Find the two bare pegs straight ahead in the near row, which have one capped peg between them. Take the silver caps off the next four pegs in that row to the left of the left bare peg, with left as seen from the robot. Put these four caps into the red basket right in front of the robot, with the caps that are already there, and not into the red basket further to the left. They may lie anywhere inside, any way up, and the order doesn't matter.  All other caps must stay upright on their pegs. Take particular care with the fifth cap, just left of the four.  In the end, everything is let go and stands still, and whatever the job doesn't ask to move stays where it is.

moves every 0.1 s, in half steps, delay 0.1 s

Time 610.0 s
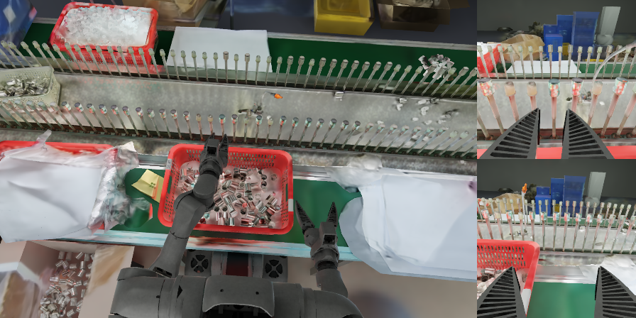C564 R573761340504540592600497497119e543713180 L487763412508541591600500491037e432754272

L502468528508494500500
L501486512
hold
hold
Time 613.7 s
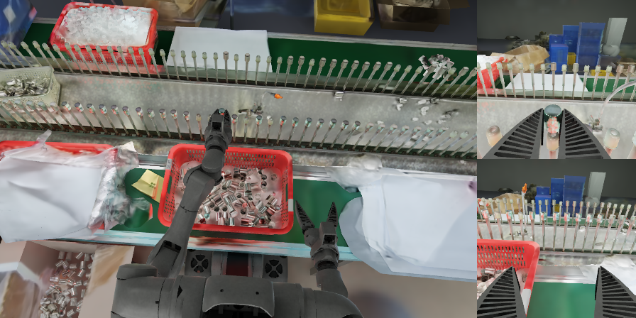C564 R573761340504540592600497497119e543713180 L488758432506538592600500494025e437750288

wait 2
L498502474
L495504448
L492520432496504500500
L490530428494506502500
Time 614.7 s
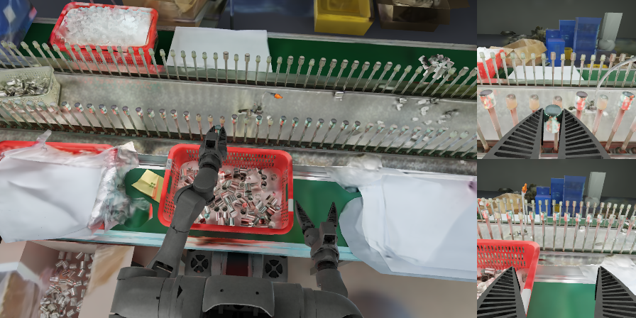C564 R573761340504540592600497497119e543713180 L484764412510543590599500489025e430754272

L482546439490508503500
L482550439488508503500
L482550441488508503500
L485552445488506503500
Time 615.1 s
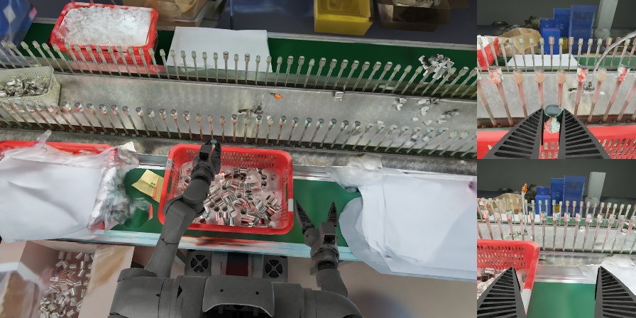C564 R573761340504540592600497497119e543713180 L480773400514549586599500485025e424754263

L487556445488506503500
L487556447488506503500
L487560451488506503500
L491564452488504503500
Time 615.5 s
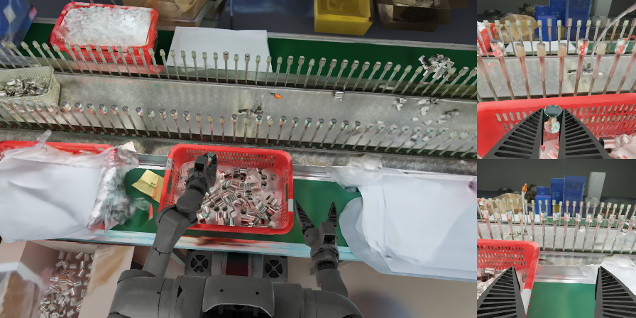C564 R573761340504540592600497497119e543713180 L476783390516556581598500481025e420752255

L491564456488504503500
L492566460486504503500e473488482
L490566461486502503500e473486486
L486564465488502503500
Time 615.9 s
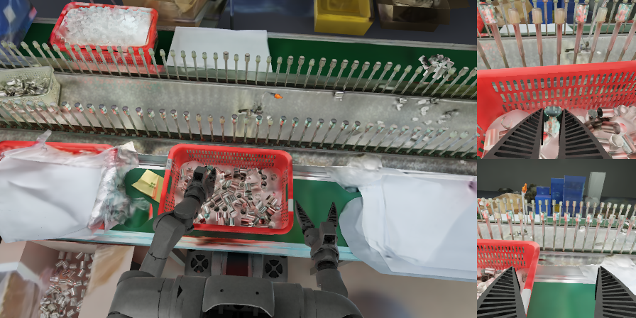C564 R573761340504540592600497497119e543713180 L475796382516563576598500479025e416750251

L490566463488502503500
L490566463488502503500
L494550470492502500500
L497538478494502500500
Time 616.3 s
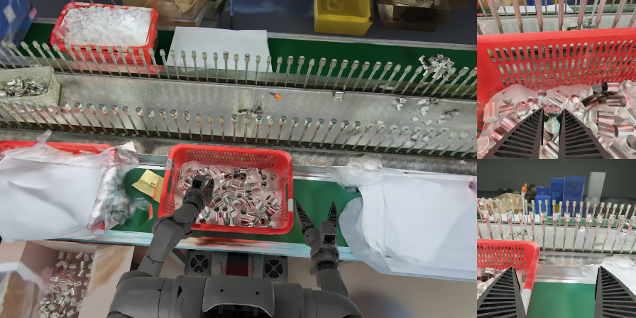C564 R573761340504540592600497497119e543713180 L473807375516569571597500477025e413749248

L495534480494502502500
L497524488496502502514
L500514496498502500514
L500502500500500500510
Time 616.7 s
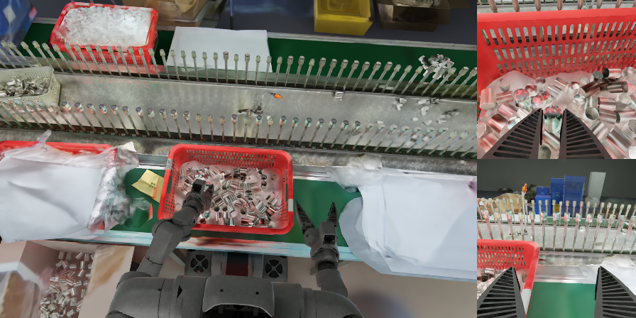C564 R573761340504540592600497497119e543713180 L473812372517571568597500476036e412748247

L498492502
L513472519506500500500
L528456532510500497500e506506528
L545434551514500497500e514510541
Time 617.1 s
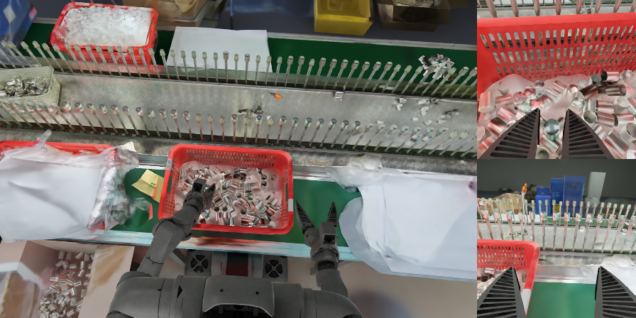C564 R573761340504540592600497497119e543713180 L475808375517569570597500476037e413749250

L552418565518502497500
L558412571518502495500
L556414569518500495500
L550412573520498497500
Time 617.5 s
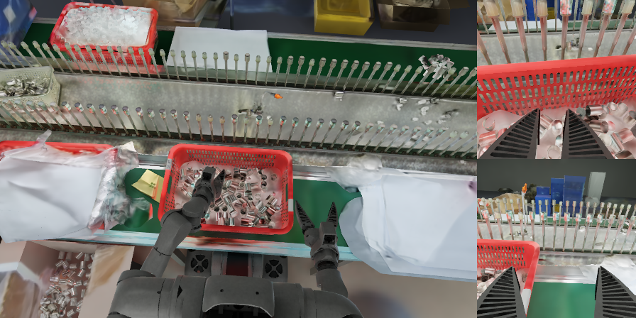C564 R573761340504540592600497497119e543713180 L487792387520560577597499475037e419751259

L544412573520494497500
L539408578520490497500
L535408580520488497500
L529408582522484497500
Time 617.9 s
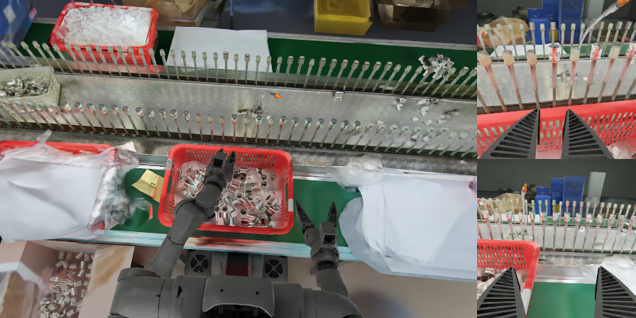C564 R573761340504540592600497497119e543713180 L496775401517550585598501480037e428753270

L523408583522480497500
L516424569516482495500
L513438555514486495500
L506464532508492500500
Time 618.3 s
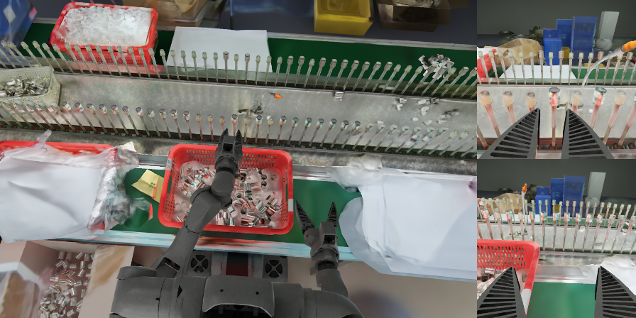C564 R573761340504540592600497497119e543713180 L500761414507539592600500492037e438753279

L501486512
L498496504
hold
hold
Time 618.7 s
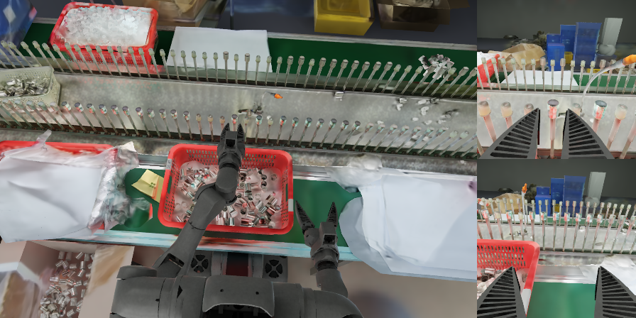C564 R573761340504540592600497497119e543713180 L500759416506538592600500493037e440753282

hold
hold
L499514514
L500526528
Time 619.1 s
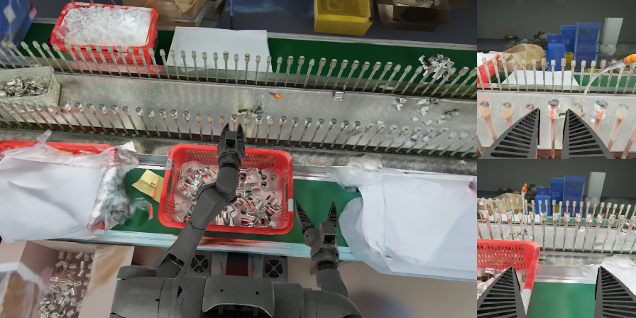C564 R573761340504540592600497497119e543713180 L500760417506538592600500494037e440753283

L503534546
L503538556
L501528556
L501516554
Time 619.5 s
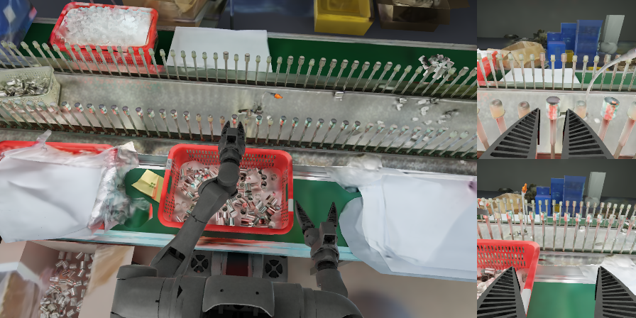C564 R573761340504540592600497497119e543713180 L501768426506539592600501493037e440751287

L501506542
L500502530
L501498516502500498495
L500496508502500498495
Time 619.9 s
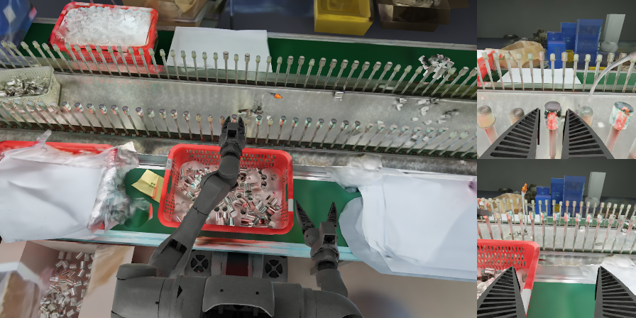C564 R573761340504540592600497497119e543713180 L501770432506538592600501493036e440749291

L500494504502500498492
L500496502500500500492
L500496502500500500492
L498496502500500500492
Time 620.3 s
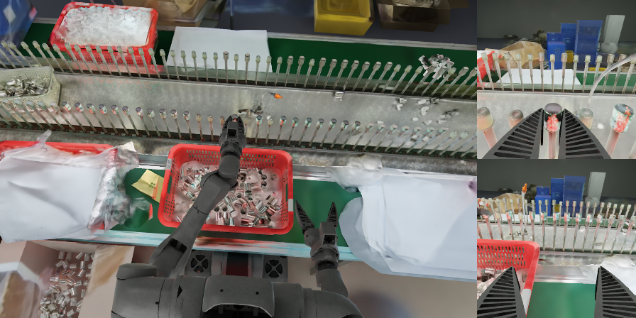C564 R573761340504540592600497497119e543713180 L501770432506538592600500493026e441749291

L498498500500500500495
L500500500500500500495e506504494
L502496500500500500506
L502492500
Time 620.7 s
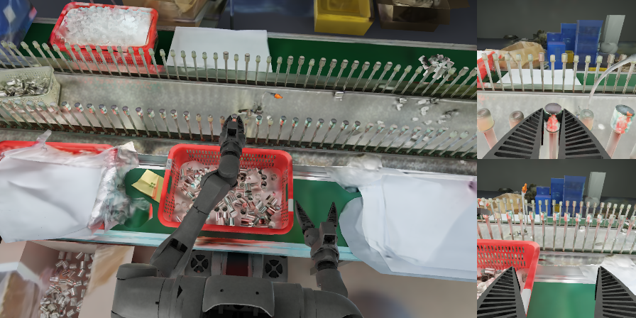C564 R573761340504540592600497497119e543713180 L501769432506538592600501494025e441749291

L500486500
L500480500
L500472500
L500464500
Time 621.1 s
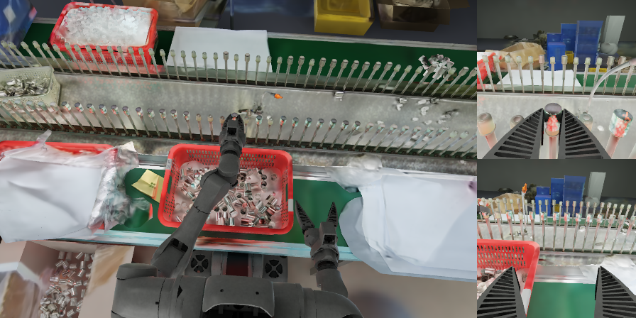C564 R573761340504540592600497497119e543713180 L501766432506538592600501494025e442749292

L502458500
L502454500
L504472498
L504490498
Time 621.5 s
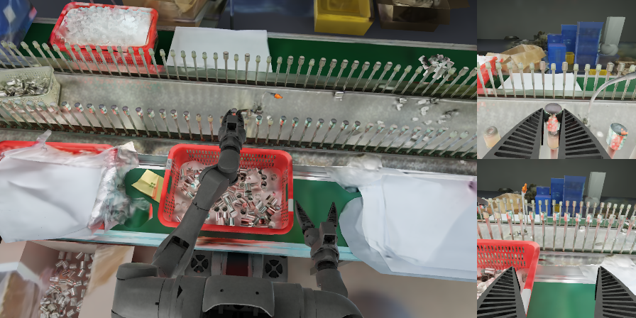C564 R573761340504540592600497497119e543713180 L501758433505538592600501494025e443748293

hold
hold
hold
hold
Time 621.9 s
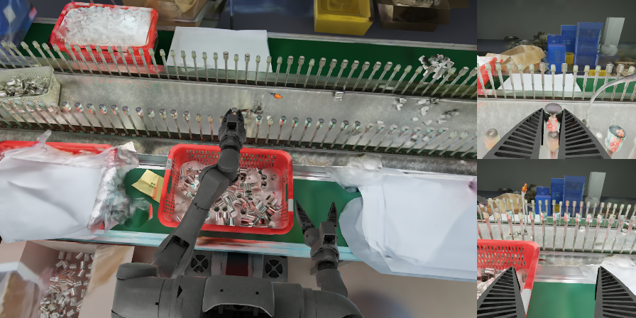C564 R573761340504540592600497497119e543713180 L501758432506538592600501494025e443748293

hold
hold
L498502474
L497504448
L494520432498504500500
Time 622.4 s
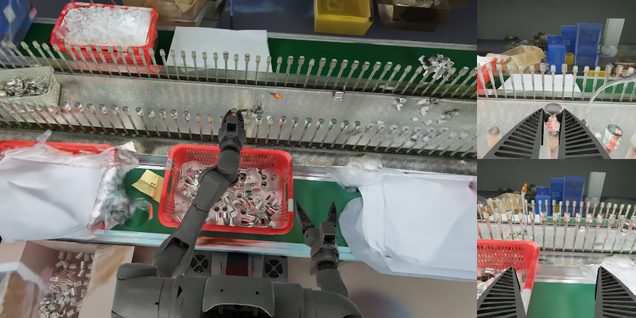C564 R573761340504540592600497497119e543713180 L501757428506537593600500494025e442750290

L488530429494506500500
L488532431492508502500
L486536435492510502500
L482542437492512502500
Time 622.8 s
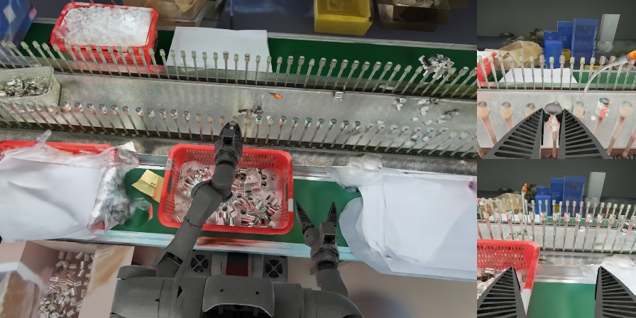C564 R573761340504540592600497497119e543713180 L498762415510541591599500489025e437753280

L480546437490514503500
L482548437488514503500
L482548439488512503500
L482548441490512503500
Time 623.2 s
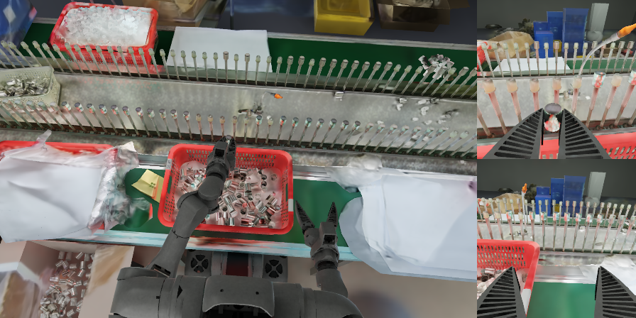C564 R573761340504540592600497497119e543713180 L494770403518547586598500480025e428753271

L485552443490512503500
L487558443488510505500
L487560445488510505500
L489562451488508503500
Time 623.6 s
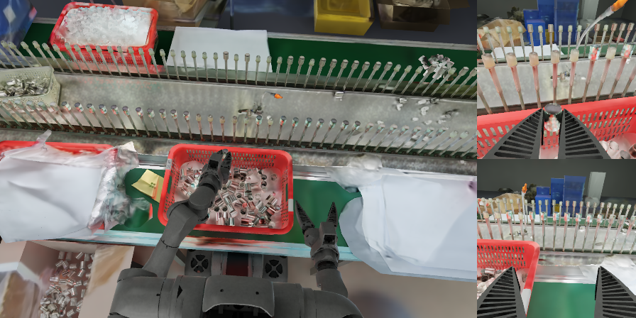C564 R573761340504540592600497497119e543713180 L491780392523554581596500473025e421752263

L489564453486506505500
L491562456488506503500
L491566458488506505500e469486484
L492570460486506505500e471486490
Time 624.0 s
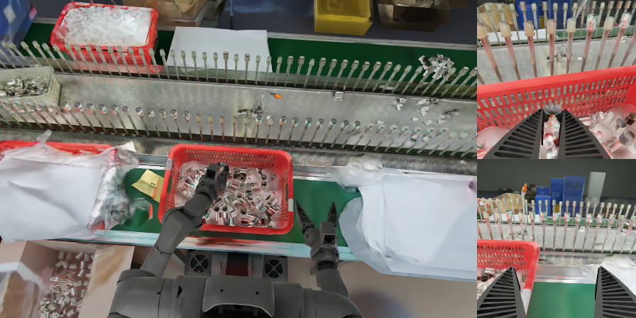C564 R573761340504540592600497497119e543713180 L489792383525561575595500469025e416750259

L490566465488506505500
L490566463488506505500
L490568461488504505500
L494552470490504503500
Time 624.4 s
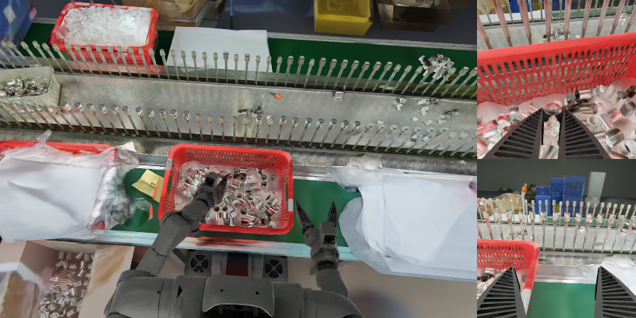C564 R573761340504540592600497497119e543713180 L487805376525568569594501465025e412749257

L497540478492502500500
L497534480494502500500
L499524486496502500514
L500514494498502500514
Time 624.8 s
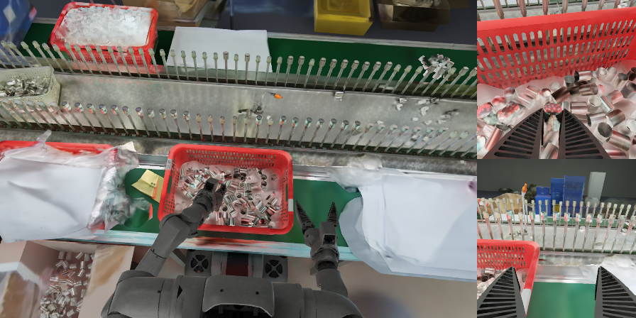C564 R573761340504540592600497497119e543713180 L486811372525571566593500464029e411748256

L502502498500500500510
L502494500
L498470498506500498500e486492495
L494452496510498495500e477486481
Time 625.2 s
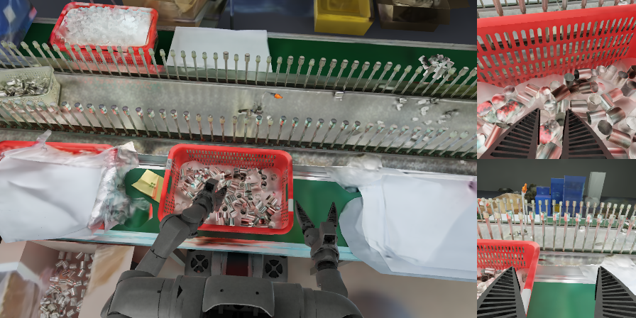C564 R573761340504540592600497497119e543713180 L487809372526570567593500464037e409747254

L486428497516496495500
L488412495520496495500
L487406491520498493514
L482404493520496493514
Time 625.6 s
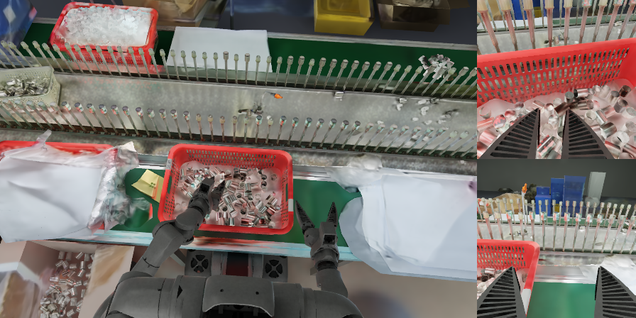C564 R573761340504540592600497497119e543713180 L484792372527560576594500467043e405744248

L485408491520496493519
L487410491520496495514
L490430493516498495520
L490448497512498497514
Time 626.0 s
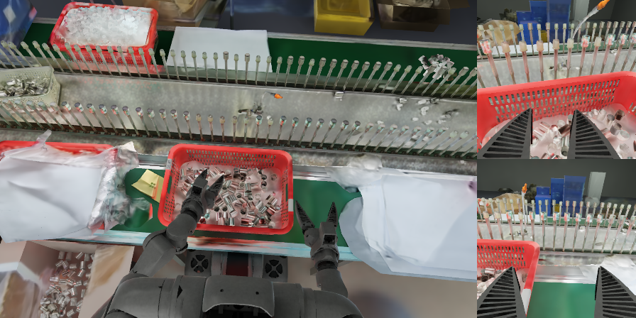C564 R573761340504540592600497497119e543713180 L481774371527548583595500469066e401740240

L496474498506500500508
L498490500e503500490
L498496500e506502492
hold
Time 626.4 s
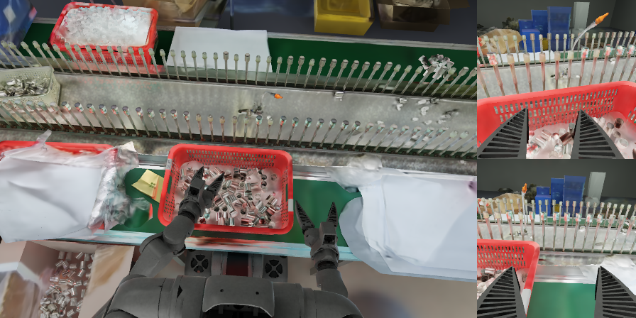C564 R573761340504540592600497497119e543713180 L481770371527546584595500469072e401738238

hold
hold
hold
hold
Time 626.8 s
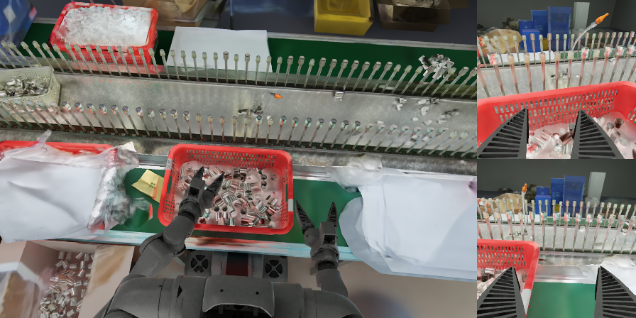C564 R573761340504540592600497497119e543713180 L481770371527546585595500469072e401739237

hold
hold
hold
hold
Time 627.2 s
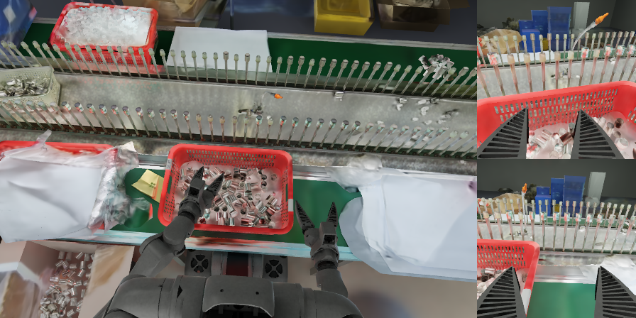C564 R573761340504540592600497497119e543713180 L480771371527546585595500469072e401739237

hold
hold
hold
hold
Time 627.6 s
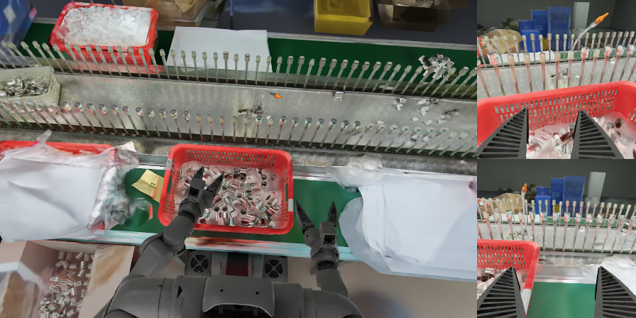C564 R573761340504540592600497497119e543713180 L480771371527546585595500469072e401739237

hold
hold
hold
hold
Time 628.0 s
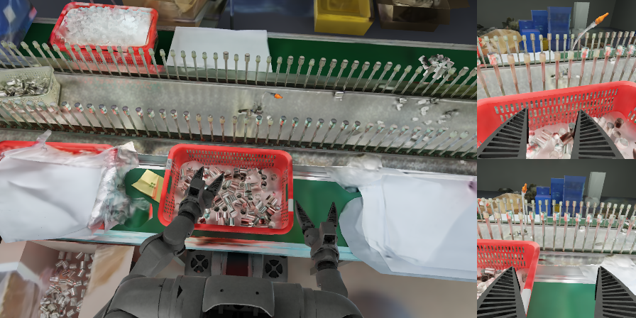C564 R573761340504540592600497497119e543713180 L480771371527546585595500469072e401739237

done
